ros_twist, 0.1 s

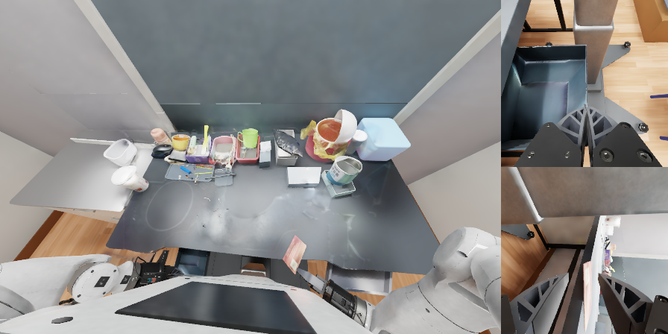R 58 -169 3, 48 85 -24, 12 21 97, 39. L 5 282 -38, -1 -50 -87, -100 0 0, 2. Camera 91 -18 630, 53 8 -84, 7 -100 -5

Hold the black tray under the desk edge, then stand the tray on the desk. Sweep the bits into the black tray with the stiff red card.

right_twist: {linear: {x: 0.022, y: 0.051, z: 0.005}, angular: {x: 0.00, y: -0.01, z: 0.04}}
right_gripper: {position: 0.032}
left_twist: {linear: {x: -0.001, y: -0.007, z: 0.004}, angular: {x: 0.00, y: 0.00, z: 0.00}}
left_gripper: {position: 0.000}
